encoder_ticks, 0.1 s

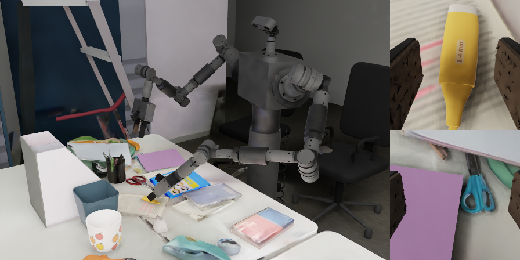R joints 144 -93 -89 -82 21 112 18, 550 -188 144, 26 6 -96, 20 -98 -1, 60. L joints 60 66 -55 -88 -61 38 10, 593 269 48, 45 -55 -71, -77 -63 0, 41. Camera 934 1675 846, -32 -88 -34, -94 34 0
3689,989,1036,1115,2288,3318,2255,60,2734,2796,1424,1046,1359,2485,2165,41

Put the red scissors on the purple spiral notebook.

3682,1012,1042,1104,2322,3315,2192,60,2735,2785,1416,1028,1359,2496,2153,42
